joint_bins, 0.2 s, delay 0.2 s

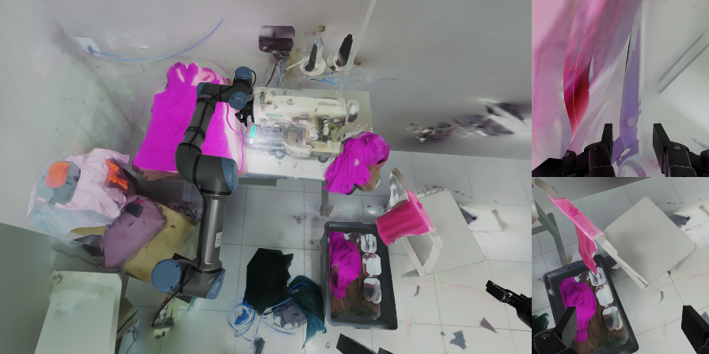R joints -73 -55 -112 -76 83 15, 378 -536 409, 47 1 -88, -1 -100 -1, 88. L joints -76 -152 -36 -93 86 -39, 822 522 22, -18 -12 -98, 79 -61 -7, 36. Camera 100 116 1325, 34 14 -93, 39 -92 0

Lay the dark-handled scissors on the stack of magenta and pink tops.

128 128 128 128 128 128 255 128 128 127 129 128 128 107
